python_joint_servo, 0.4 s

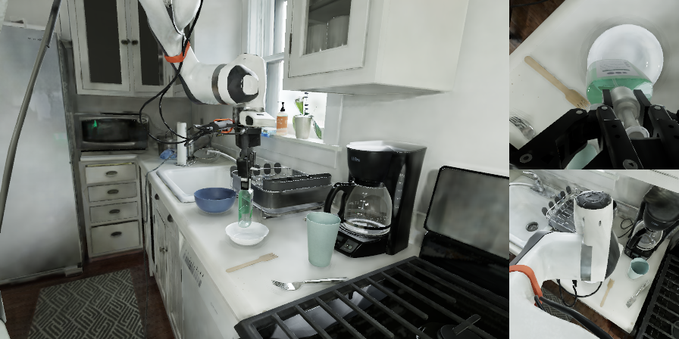R joints -17 17 12 -113 -4 129 70, 607 -58 189, 1 1 -100, 95 30 1, 27. Camera -69 -463 408, 85 48 -22, 50 -87 4
arm.servo_j([-0.293, 0.292, 0.204, -1.964, -0.072, 2.253, 1.230])
arm.gripper.move(0.027)

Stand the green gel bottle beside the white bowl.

arm.servo_j([-0.193, 0.326, 0.202, -1.898, -0.086, 2.209, 1.509])
arm.gripper.move(0.000)
